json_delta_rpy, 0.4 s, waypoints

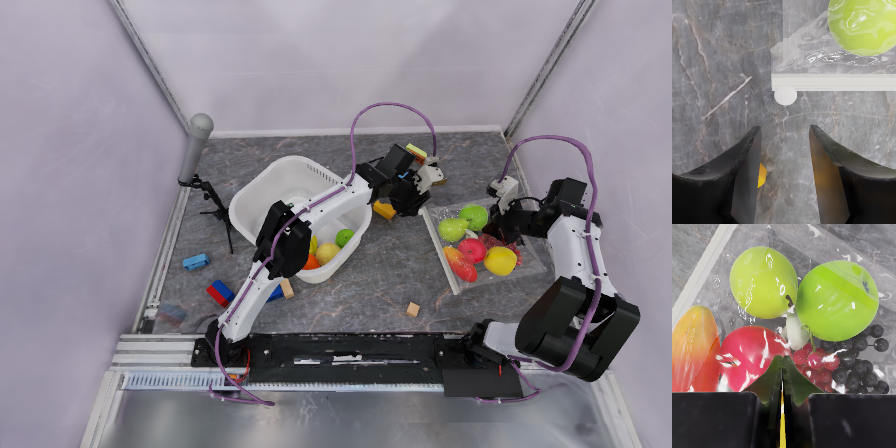R 289 -346 126, 54 48 -69, 67 -74 2, 0. L 379 -177 88, 15 -71 -68, -98 -22 1, 33. Camera -112 15 853, 50 3 -87, 1 -100 -3

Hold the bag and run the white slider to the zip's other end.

{"right": {"position": {"x": -4.9, "y": 1.9, "z": -9.8}, "rotation": {"roll": 0.5, "pitch": 2.1, "yaw": 0.0}}, "left": {"position": {"x": 5.0, "y": -13.4, "z": -19.4}, "rotation": {"roll": 0.3, "pitch": 0.3, "yaw": -0.1}, "grip": 0.41}}
